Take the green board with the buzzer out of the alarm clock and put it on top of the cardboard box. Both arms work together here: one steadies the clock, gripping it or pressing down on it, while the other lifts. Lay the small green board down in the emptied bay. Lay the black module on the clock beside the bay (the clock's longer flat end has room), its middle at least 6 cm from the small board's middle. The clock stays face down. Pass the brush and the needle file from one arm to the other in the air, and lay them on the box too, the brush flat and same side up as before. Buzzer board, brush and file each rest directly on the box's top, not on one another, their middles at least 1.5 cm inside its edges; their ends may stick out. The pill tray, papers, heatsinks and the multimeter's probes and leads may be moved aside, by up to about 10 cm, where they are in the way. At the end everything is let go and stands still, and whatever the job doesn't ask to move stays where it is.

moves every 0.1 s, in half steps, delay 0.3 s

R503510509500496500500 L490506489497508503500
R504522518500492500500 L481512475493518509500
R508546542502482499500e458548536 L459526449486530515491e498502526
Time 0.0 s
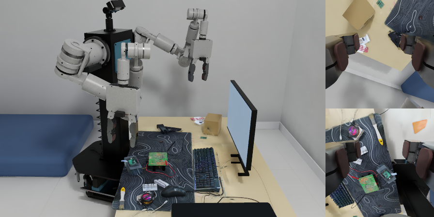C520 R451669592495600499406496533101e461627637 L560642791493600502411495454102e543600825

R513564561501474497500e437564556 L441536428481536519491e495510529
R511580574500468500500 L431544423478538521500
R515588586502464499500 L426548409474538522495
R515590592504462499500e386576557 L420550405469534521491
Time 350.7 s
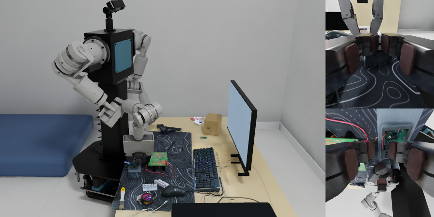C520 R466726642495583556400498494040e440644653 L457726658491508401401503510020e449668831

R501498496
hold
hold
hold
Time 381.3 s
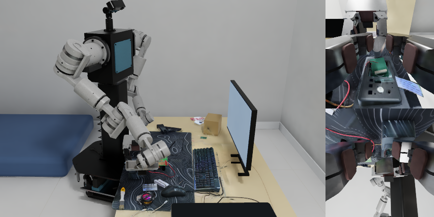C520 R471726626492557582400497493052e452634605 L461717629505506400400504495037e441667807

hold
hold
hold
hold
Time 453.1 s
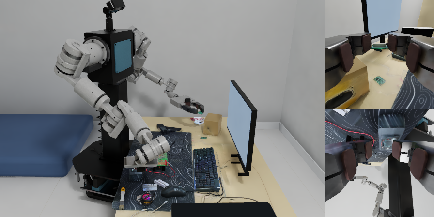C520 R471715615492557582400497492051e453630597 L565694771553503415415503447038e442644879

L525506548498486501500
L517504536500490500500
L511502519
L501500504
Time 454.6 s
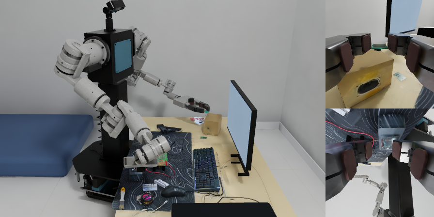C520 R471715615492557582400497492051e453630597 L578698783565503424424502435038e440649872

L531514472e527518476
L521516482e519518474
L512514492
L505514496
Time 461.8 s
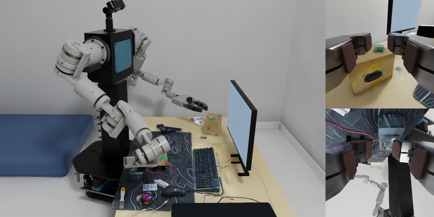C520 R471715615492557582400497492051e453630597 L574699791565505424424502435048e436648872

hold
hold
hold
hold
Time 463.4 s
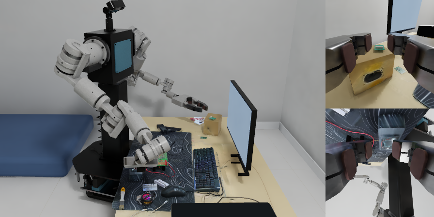C520 R471715615492557582400497492051e453630597 L574699791565505424424502435047e436648872

hold
hold
hold
hold
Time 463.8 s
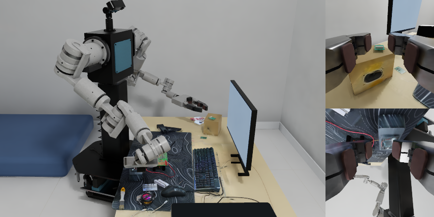C520 R471715615492557582400497492051e453630597 L574699791565505424424502435047e436648872

hold
hold
hold
hold
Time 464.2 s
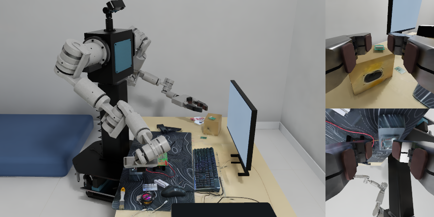C520 R471715615492557582400497492051e453630597 L574699791565505424424502435047e436648872

hold
hold
hold
hold
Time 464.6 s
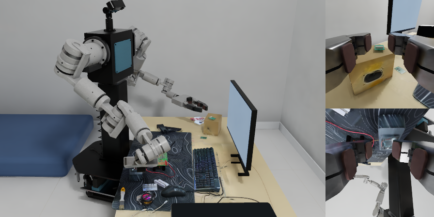C520 R471715615492557582400497492051e453630597 L574699791565505424424502435047e436648872

hold
hold
hold
hold
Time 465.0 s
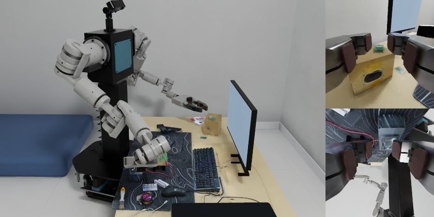C520 R471715615492557582400497492051e453630597 L574699791565505424424502435047e436648872

hold
hold
hold
hold
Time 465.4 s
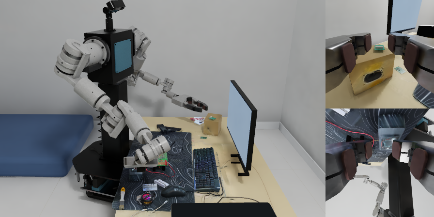C520 R471715615492557582400497492051e453630597 L574699791565505424424502435048e436648872

hold
hold
hold
hold
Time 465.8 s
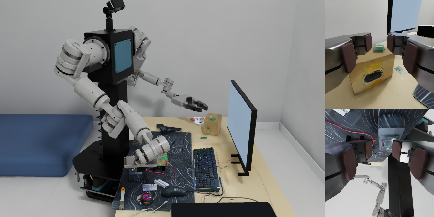C520 R471715615492557582400497492051e453630597 L574699791565505424424502435047e436648872

hold
hold
L492506488501496502500
L485514476499492504500
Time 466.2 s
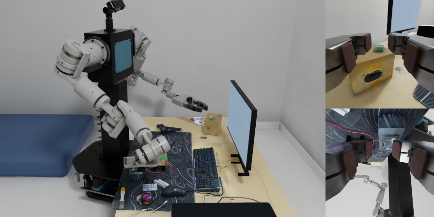C520 R471715615492557582400497492051e453630597 L574699791565505425424502435048e435648872

L469526454500484511489
L459536436499476515491
L448538425499474515500
L452540424499474515493
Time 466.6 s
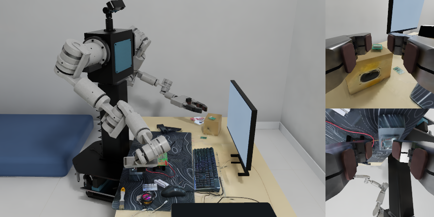C520 R471715615492557582400497492051e453630597 L573701788569507428428500431037e430648869

L466540427498478513492
L477542434500480513500
L492544439501480510494
L498546441503480508500e472516395
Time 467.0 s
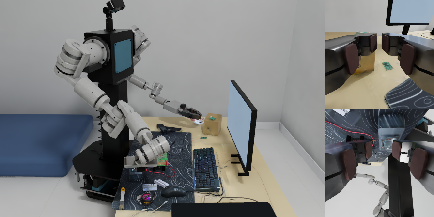C520 R471715615492557582400497492051e453630597 L564709773580515442442493419026e411648855

L506546445503482508500
L509546446501484508500
L516540461501488504500
L520536472501492502500
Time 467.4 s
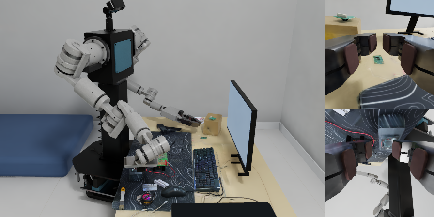C520 R471715615492557582400497492051e453630597 L563719762586522454455492411024e404651836

L523530486
L522524490500496500500
L514514497
L506504498e508504510
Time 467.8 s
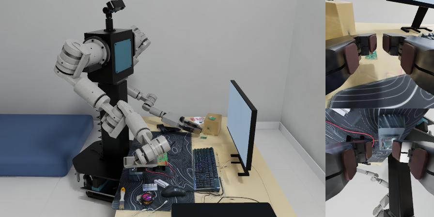C520 R471715615492557582400497492051e453630597 L566728754589525461462491408024e405653819

Le505504520
hold
hold
hold
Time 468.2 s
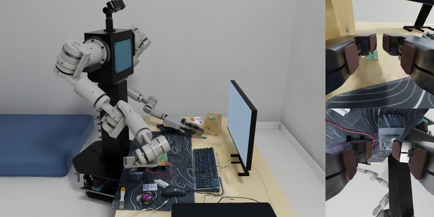C520 R471715615492557582400497492051e453630597 L568730753590524463464492407023e407655816

hold
hold
hold
hold
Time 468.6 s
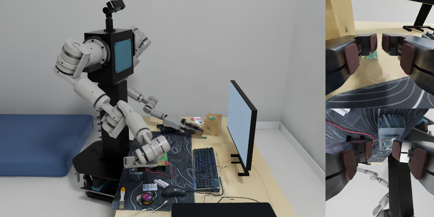C520 R471715615492557582400497492051e453630597 L568730753589525462463492407023e408655817

hold
hold
hold
hold
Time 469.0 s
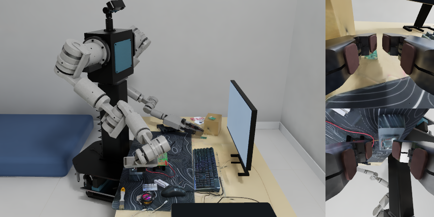C520 R471715615492557582400497492051e453630597 L568730753589525463463492407024e408655817

hold
hold
hold
hold
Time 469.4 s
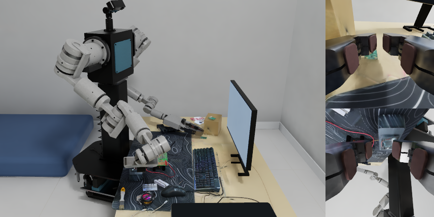C520 R471715615492557582400497492051e453630597 L568730753589525463463492407024e408655817

hold
hold
hold
hold
